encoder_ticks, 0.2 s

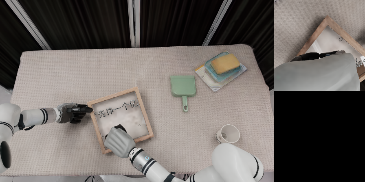R joints 74 -113 1 -90 -42 66 -85, 344 85 68, 29 9 -95, 50 83 24, 0, tips 10 101 105, -1 106 137, -7 86 89, -22 89 75, -39 89 66. L joints -69 -89 40 -41 115 48 -182, 459 202 74, 4 -100 -8, 29 9 -95, 43, tips -30 91 124, -21 127 146, -5 80 81, 14 85 86, 29 89 67. Camera 212 4 871, 39 1 -92, 0 -100 -1
2888,764,2055,1027,1575,2804,1084,0,10,101,105,-1,106,137,-7,86,89,-22,89,75,-39,89,66,1264,1041,2506,1581,3361,2593,-27,43,-30,91,124,-21,127,146,-5,80,81,14,85,86,29,89,67

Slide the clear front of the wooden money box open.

2877,733,2042,1095,1551,2779,1117,0,10,101,105,-1,106,137,-7,86,89,-22,89,75,-39,89,66,1264,1040,2506,1581,3361,2593,-27,0,-30,91,124,-21,127,146,-5,80,81,14,85,86,29,89,67
